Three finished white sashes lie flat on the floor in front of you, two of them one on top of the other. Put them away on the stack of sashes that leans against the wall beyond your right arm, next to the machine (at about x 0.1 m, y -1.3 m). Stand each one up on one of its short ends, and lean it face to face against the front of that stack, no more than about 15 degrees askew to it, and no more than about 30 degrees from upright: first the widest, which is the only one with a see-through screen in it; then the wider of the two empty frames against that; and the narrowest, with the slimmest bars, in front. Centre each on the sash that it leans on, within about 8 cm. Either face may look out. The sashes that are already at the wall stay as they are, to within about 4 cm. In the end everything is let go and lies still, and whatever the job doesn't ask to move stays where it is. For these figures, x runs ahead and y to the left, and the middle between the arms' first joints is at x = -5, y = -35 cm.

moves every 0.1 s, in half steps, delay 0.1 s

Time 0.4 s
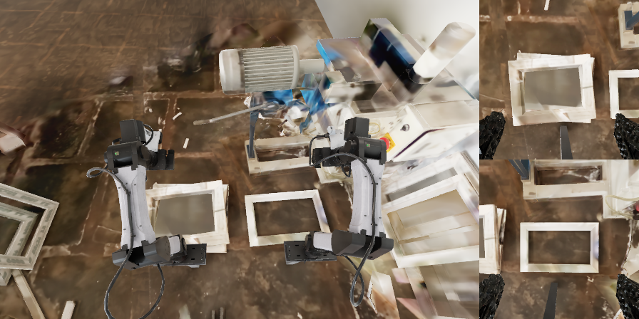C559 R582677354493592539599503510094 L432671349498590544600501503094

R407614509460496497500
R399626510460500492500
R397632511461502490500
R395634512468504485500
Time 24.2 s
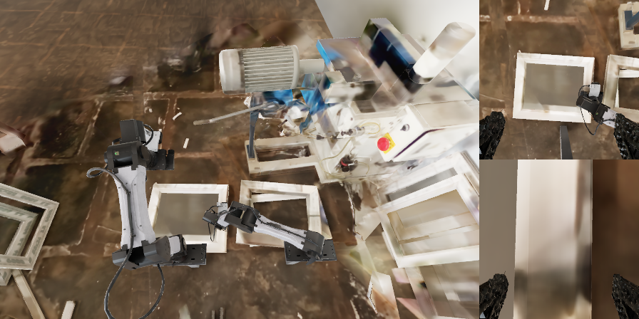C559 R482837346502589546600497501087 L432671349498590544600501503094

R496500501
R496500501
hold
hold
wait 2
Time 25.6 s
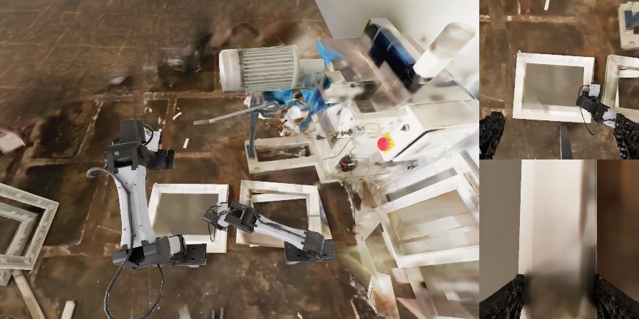C559 R481838346501588547600499501057 L432671349498590544600501503094

R500500500499500498460
R473464524508508510490
R445430546517514521490
R426392564522520528490
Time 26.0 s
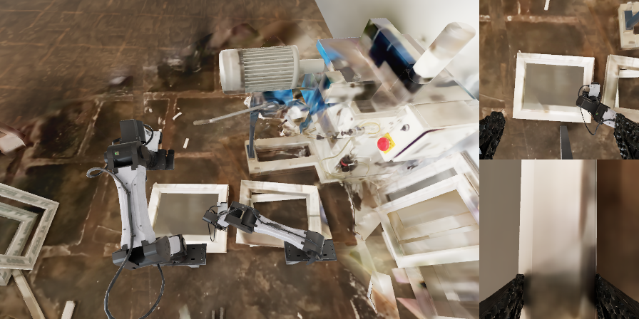C559 R481838346501588547600499501057 L432671349498590544600501503094

R410358581529526534490
R416338581528526528490
R421318579529526523490
R433306576527524515490
R443304574527524509490
R453300572526522505490
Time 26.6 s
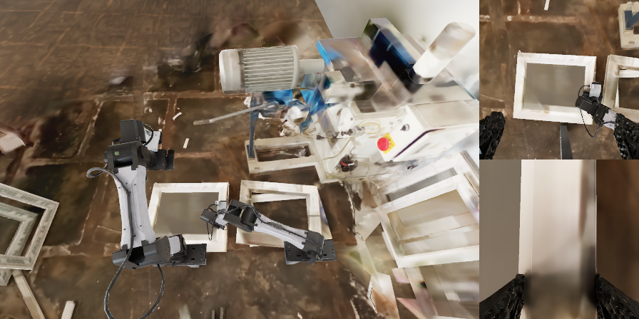C559 R482829346507588547600492500057 L432671349498590544600501503094

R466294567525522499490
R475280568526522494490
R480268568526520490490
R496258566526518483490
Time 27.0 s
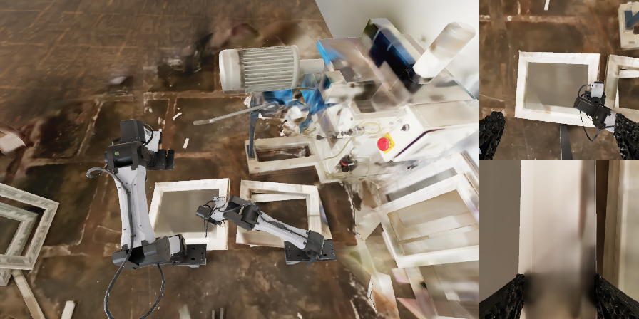C559 R482813348517586549598482498045 L432671349498590544600501503094

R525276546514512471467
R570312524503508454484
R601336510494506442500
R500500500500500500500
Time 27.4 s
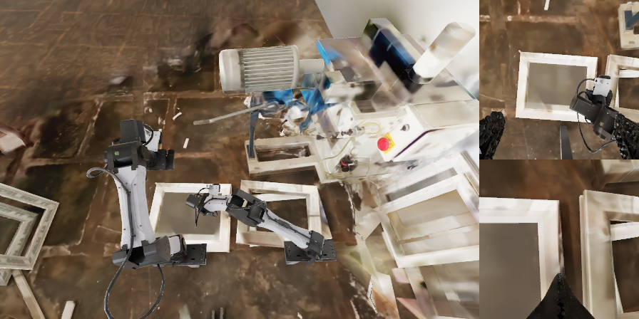C559 R480784355526579556596475491000 L432671349498590544600501503094

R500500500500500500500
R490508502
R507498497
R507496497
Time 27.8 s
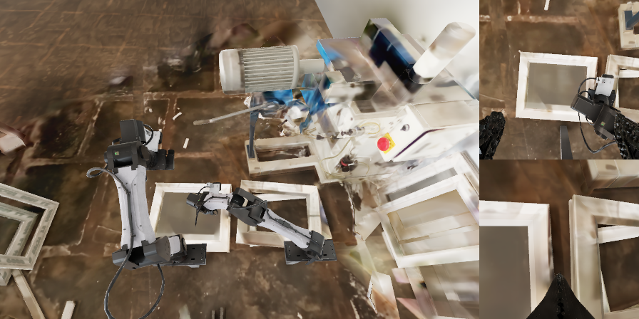C559 R481782356528578557596473490000 L432671349498590544600501503094

R507496497
R510516494494500500540
R512534491493498505540
R517568484487496511540
R519596477483494517540
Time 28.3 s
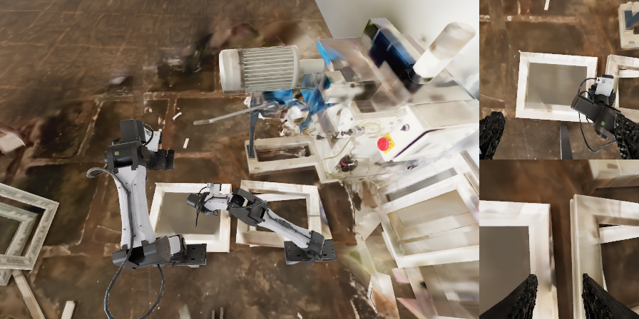C559 R482784356527578557596474490043 L432671349498590544600501503094

R514614475480492525539
R505624479481490533519
R504618483482488535500
R502604488484488534500
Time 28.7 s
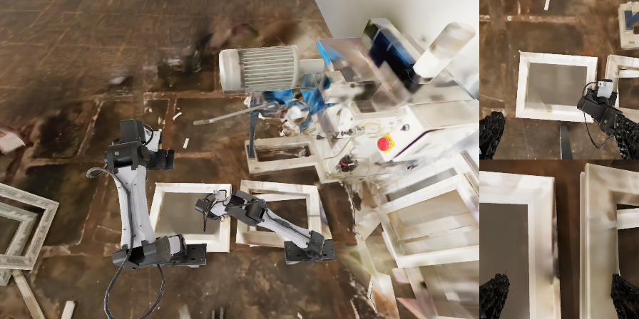C559 R486801351519584551598482495086 L432671349498590544600501503094

R491572495487490531500
R482550498490490528500
R481526501493492520500
R487514501494494513500
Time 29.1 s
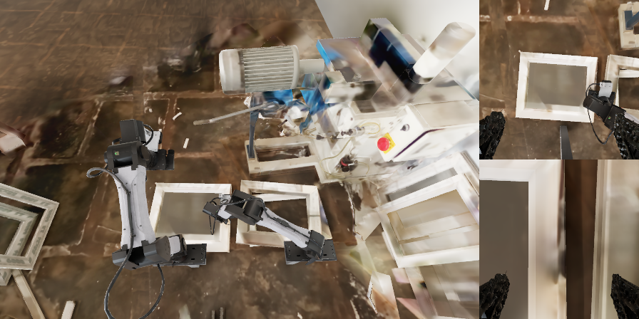C559 R487812349507588548600493498086 L432671349498590544600501503094

R497510499494494507500
R506510498493494503500
R509510496492496501500
R511510496494496500500
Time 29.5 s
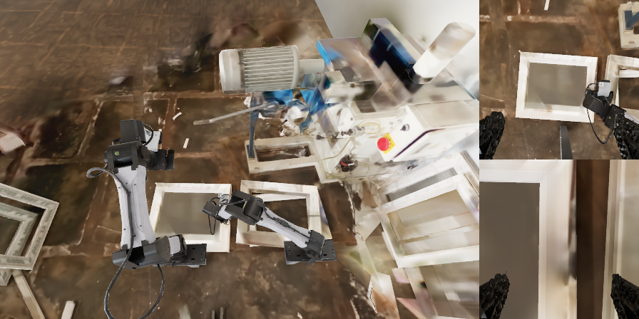C559 R485813349503588548600497499086 L432671349498590544600501503094

R510508498494498500500
R504504499
hold
hold
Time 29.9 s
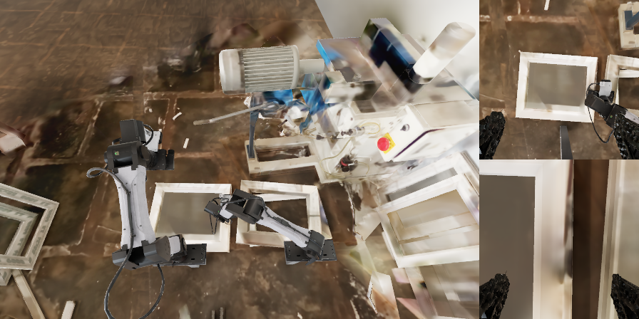C559 R487814349503589545600497500086 L432671349498590544600501503094

hold
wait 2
R498510501
R497520499503500501500
R496544495
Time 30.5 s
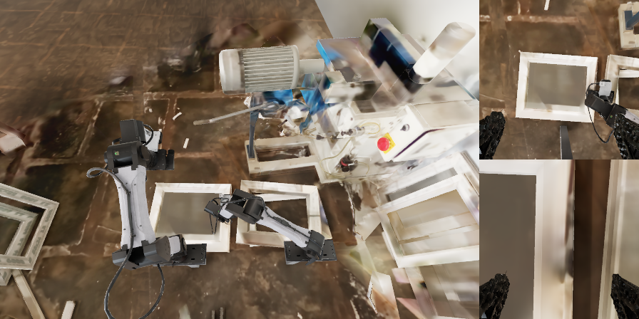C559 R487814349502589545600497500086 L432671349498590544600501503094

R491562495503500503500
R485570495506500504500
R481568497507500506500
R480552497507500506500
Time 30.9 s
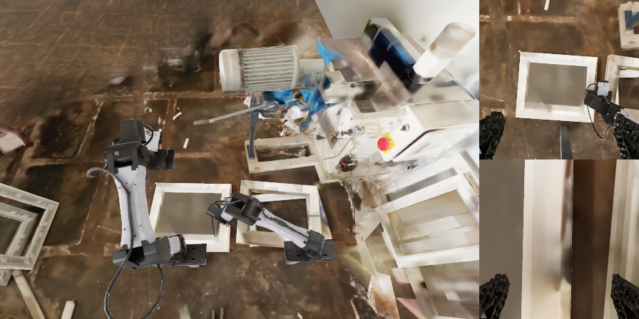C559 R489825348503590544600496500086 L432671349498590544600501503094

R476536499507500506500
R476514499507500506500
R475500503507502506500
R479494502506502504500
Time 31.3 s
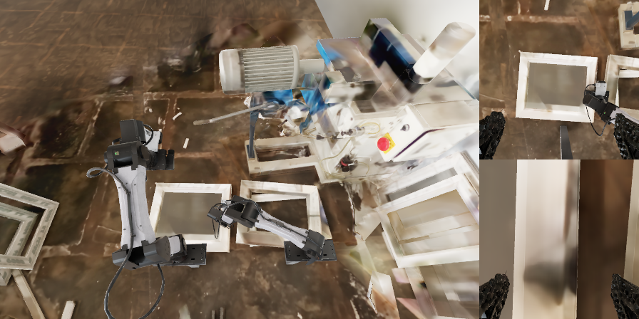C559 R489832347502590545600497501086 L432671349498590544600501503094

R482494503506502504500
R486510501505502502500
R487524499
R491530499
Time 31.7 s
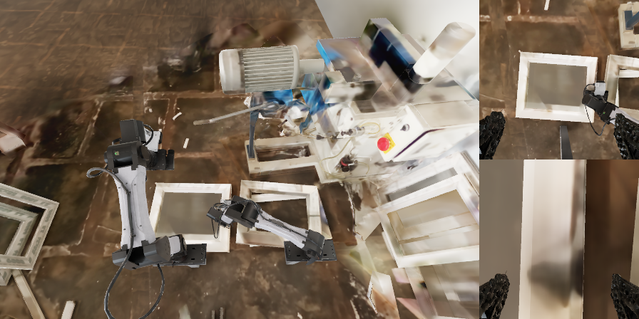C559 R487833348501589545600499501086 L432671349498590544600501503094

R499530498
R502516499
R500506500
hold
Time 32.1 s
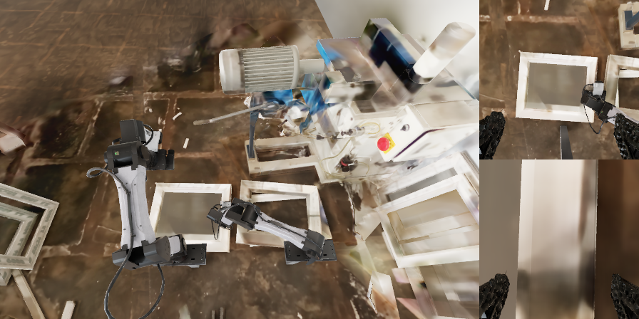C559 R486838347500589545600499502086 L432671349498590544600501503094

R498496501
R498496501
R498496501
R498496501
hold
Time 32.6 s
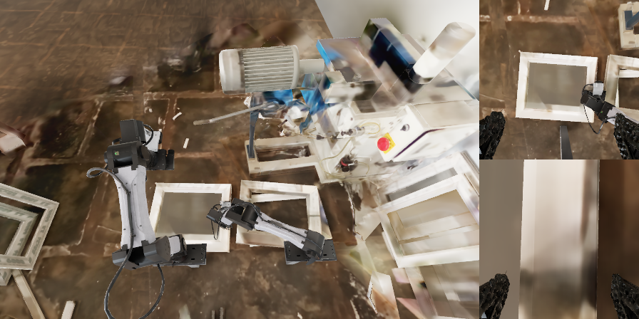C559 R485837348500589546600500501086 L432671349498590544600501503094

R506500500
R506502500
R506502500
R506502500
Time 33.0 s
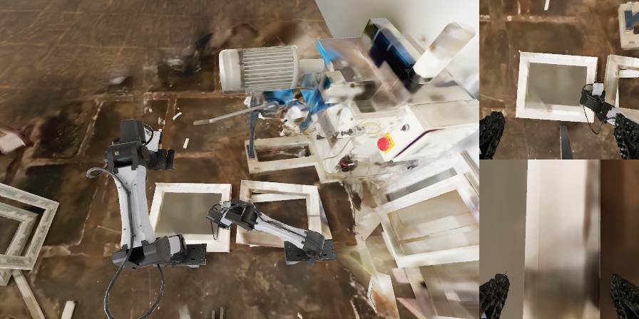C559 R485837348500588547600500500086 L432671349498590544600501503094

R506502498
R506502498
R504502499
hold
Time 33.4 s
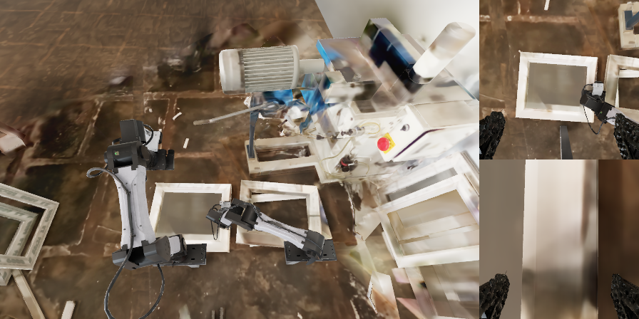C559 R485837348501588547600499500086 L432671349498590544600501503094

hold
R506504498500500500493
R508508499500500500493
R508510499500500500491
R506510500500500500494
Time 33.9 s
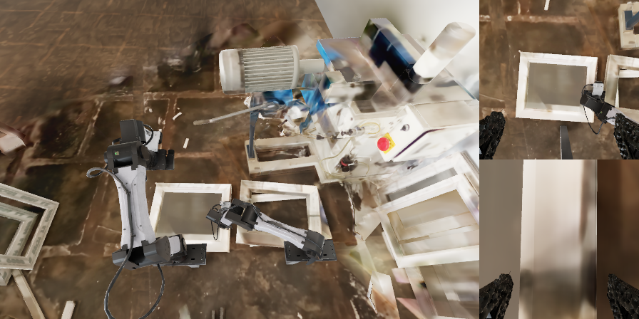C559 R486837347501588547600499500078 L432671349498590544600501503094

R503506501
hold
hold
hold
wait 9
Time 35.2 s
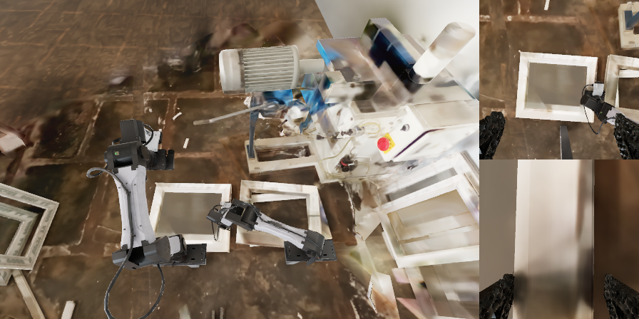C559 R487838347502588547600498500074 L432671349498590544600501503094

hold
R499504498
R497504497499498503488
R495506498498498501488
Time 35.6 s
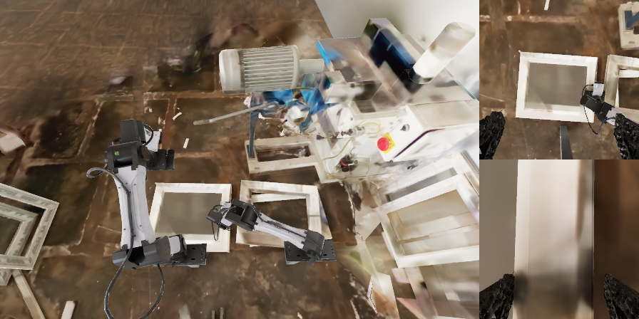C559 R486838347501588548600499500071 L432671349498590544600501503094

R497504499498500501460
R503502497497500499460
R500504496496498500460
R503500497496498500460
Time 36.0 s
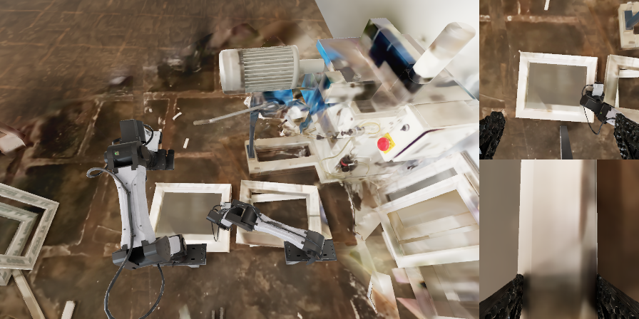C559 R486838347501587548600499500057 L432671349498590544600501503094

R503500497496498500460
R502500495
R502500495
R502500495
R502500495
R502500495
R502500495
R502500495
R502500495
R502500495
R502500495
R502500495
R502500495
R502500495
R510482503502498493490 L497500499
R517462510506496487490 L493500498500498500500
R528434521508498477490 L486500497500494500500
R534404532511498468490 L479500495500490500500
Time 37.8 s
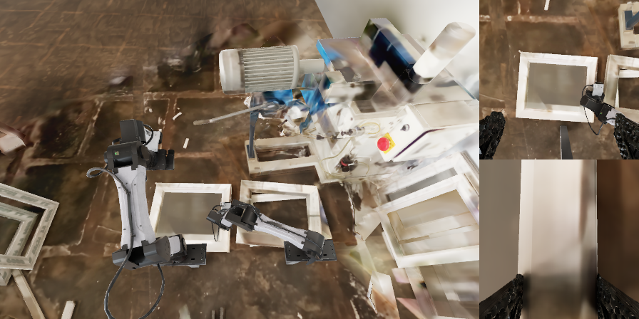C559 R487838347500587549600500500057 L432671349498590544600501503094

R536372542512498459490 L467500494500486500500
R538342552513496452490 L462500491500484500500
R543322558513494445490 L456500487500482500500
R549310563514492443490 L454500486500480500500
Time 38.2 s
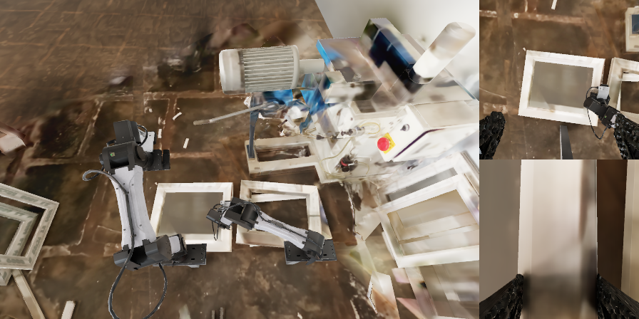C559 R489830348506587549600492501057 L427671347495590544599501510094

R552302565515490440490 L451500485500480500500
R557296568515490440490 L450500483500478500500
R550286577518488441490 L451500481500478500500
R545274586520488442490 L451500481500478500500
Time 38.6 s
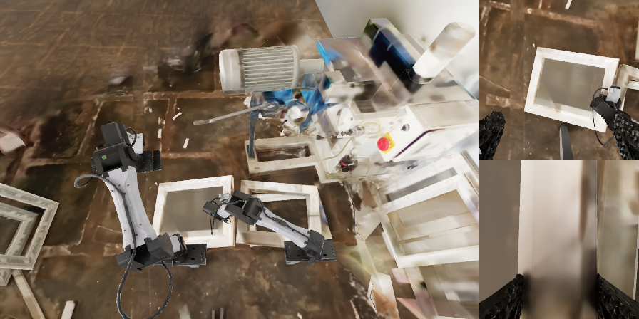C559 R491813352517585549597478505057 L419671345490590543598501522094

R548268589522486442490 L453500478500480500500
R549262590524486441490 L454500477500480500500
R547256596526484440490 L459500478500482500500
R544252599528482440490 L464500480500482500500
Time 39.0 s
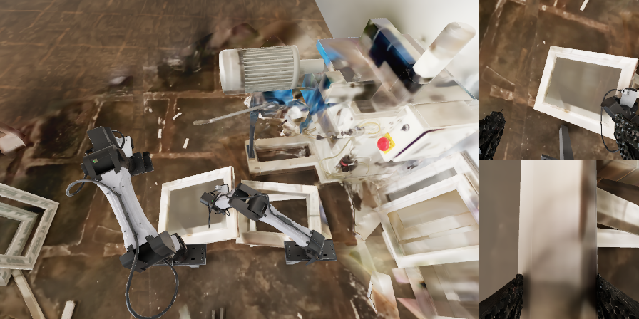C559 R494795359527581552592462510057 L411671341485590541594501534094

R543248603529480439490 L469500482500486500500
R542242606531480438490 L472500483500488500500
R538242607533480437490 L478500487500490500500
R535242609535478437490 L486500491500492500500
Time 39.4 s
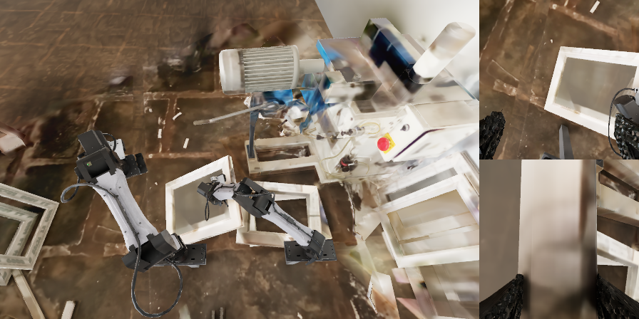C559 R494779369534574557584448518057 L406671338481590540591501541094

R531244604538478438490 L491500495
R527246601539478435490 L494500496
R514240595542478438490 L494500496
R505234593547478440490 L495500498
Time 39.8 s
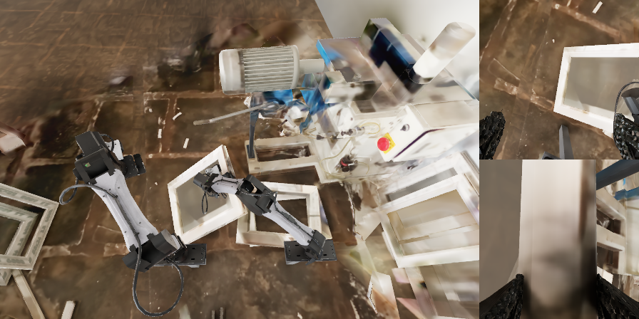C559 R491765379537566566572436525057 L405671338481590539591501542094

R491246581547480445490 L495500498
R483254571547482451490 L497500497
R459264559549482467490
R436284545548482485490
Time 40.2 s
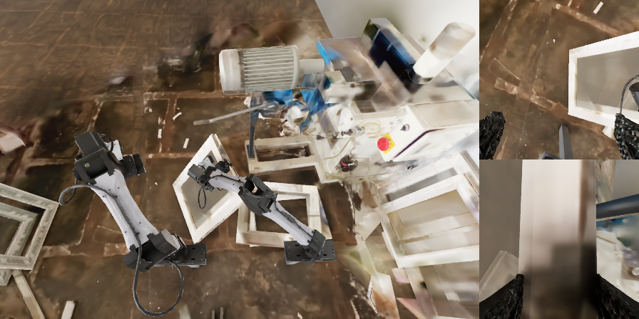C559 R486748387537553576554421528057 L405671338480590539590501543094

R426300531548484496490
R420302525548486502490
R422304514549486504490
R422304505548486507490
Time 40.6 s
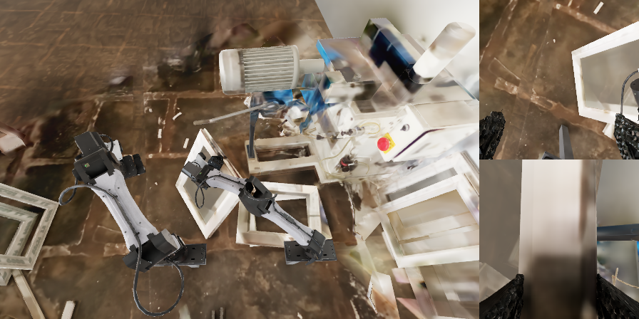C559 R479739391533543584541413529057 L405671338480590539590501543094

R425290495551490514490
R424274487554492522490
R430260476554494528490
R435246468557496535490
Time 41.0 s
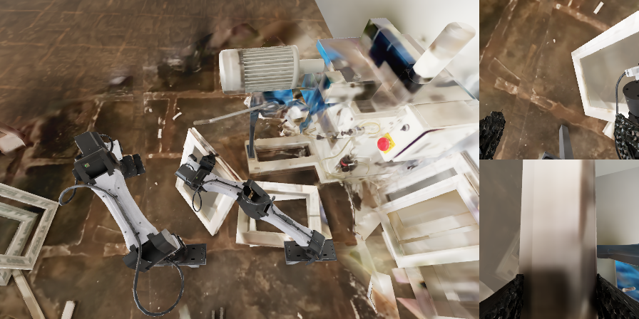C559 R470733389526534590529408526057 L405671338480590539590501543094

R449238458552496539490
R460228453549494543490
R479212448544494545490
R496196446541492548490
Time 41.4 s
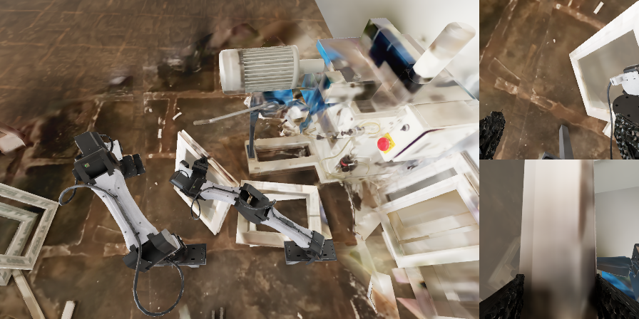C559 R462730382518527595522405522057 L405671338480590539590501543094

R519174451536492552490
R538158455536492559490
R560156461537492565490
R579162466539494571490
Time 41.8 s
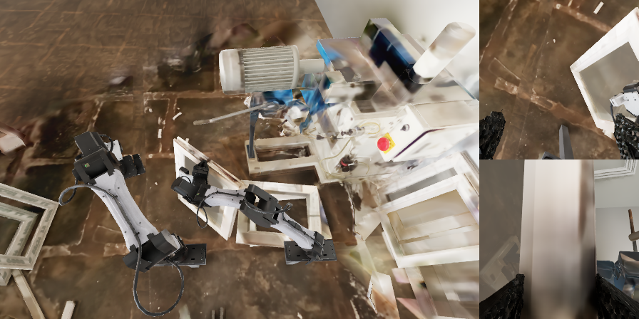C559 R465721373509528596511404527057 L405671338480590539590501543094

R594178471541496576490
R601194473540494574490
R614220474538494569490
R622244482537494565490
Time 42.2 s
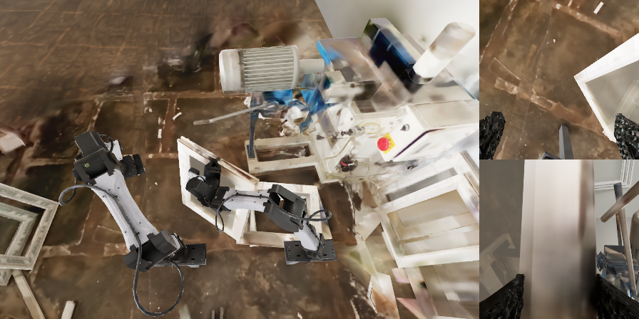C559 R479707366500528596510404528057 L405671338480590539590501543094

R628262492537494565490
R633268499539494566490
R634272503541494565490
R631274504541494565490
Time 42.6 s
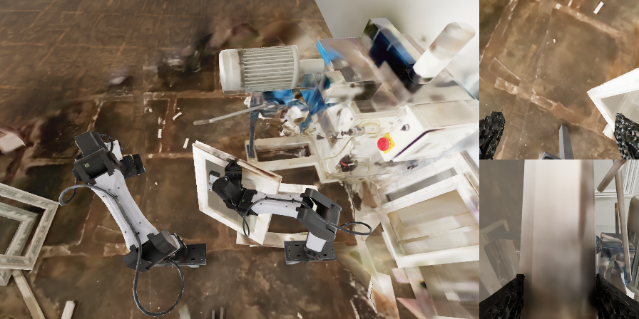C559 R500703363495531595503405531057 L405671338480590539590501543094

R621278506544494562490
R612286505544492558490
R598300508544492551490
R589312508546492544490
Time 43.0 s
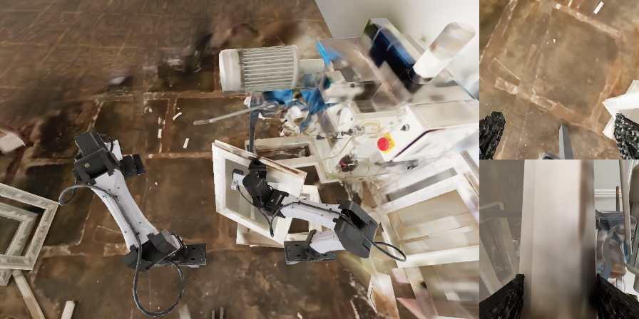C559 R523698363494533594501406533057 L405671338480590539590501543094

R575324509545494538490
R564332509543494532490
R546332512545498532490
R535328512546502535490
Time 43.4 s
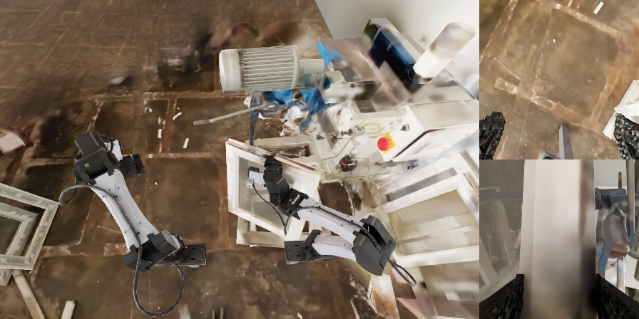C559 R537696365495534594497406534057 L405671338480590539590501543094

R516326509550500540490
R504322505552500544490
R499318503553498548490
R497316503554498550490
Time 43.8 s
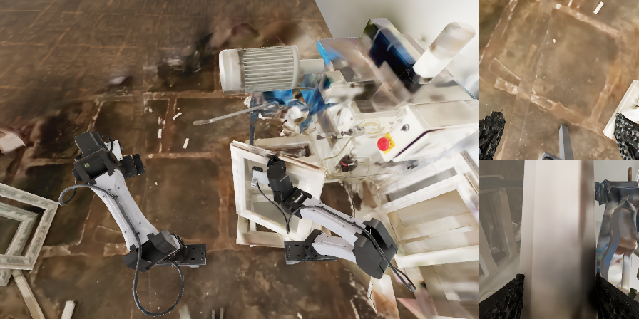C559 R540698366497537593493407537057 L405671338480590539590501543094

R500318504554500550490
R500318504553500548490
R500324504553500546490
R498336507549502543490
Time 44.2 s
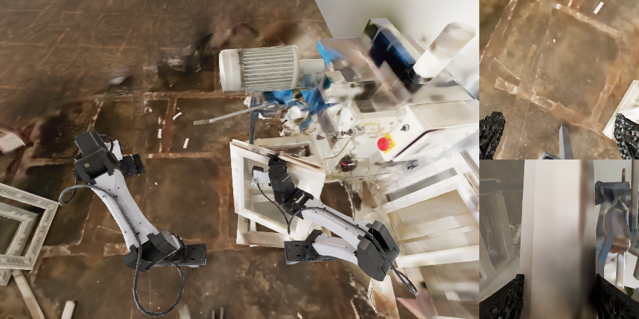C559 R540694365495534594495406534057 L405671338480590539590501543094

R496352510546502540490
R494372511541502538490
R496394510535502534490
R496416510530502531490
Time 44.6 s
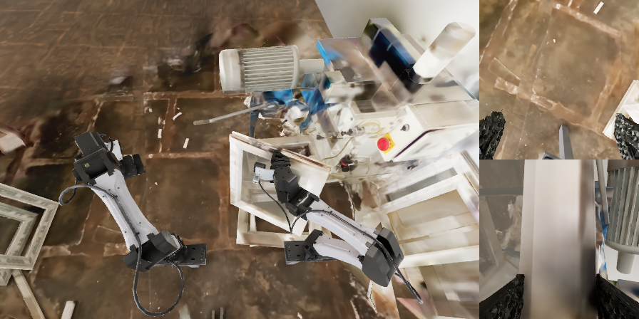C559 R540684365493526596500403526057 L405671338480590539590501543094

R496434510525502525490
R495448509521502522490
R494454507518500519490
R496458506516500517490
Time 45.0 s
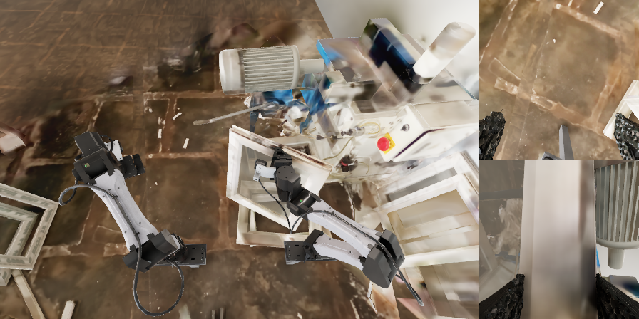C559 R540680366492521598505402521057 L405671338480590539590501543094

R495462504515500516490
R495466504512500515490
R495466504512500515490
R495466504512500515490
R495466504512500515490
R495466504512500515490
R495466504512500515490
R495466504512500515490
R495466504514500514490
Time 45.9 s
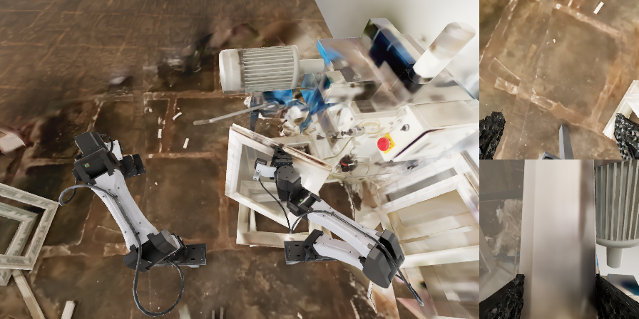C559 R540679366492520598506402520057 L405671338480590539590501543094

R495468504514500514490
R495468504513500512490
R495468504513500512490
R495470504513500512490
R495470504513500512490
R495470504513500512490
R495470504513500512490
R495470504513500512490
R495468504513500512490
R499474503510494509490
R503480501508490503490
R509482501505484502490
